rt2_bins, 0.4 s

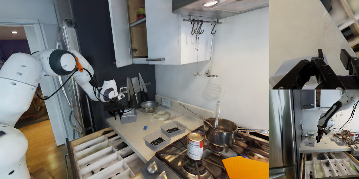R 673 174 97, 19 8 -98, -54 84 -4, 37. Camera 6 -579 580, 75 62 -25, 62 -78 -9

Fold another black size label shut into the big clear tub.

0 68 117 71 116 153 157 140
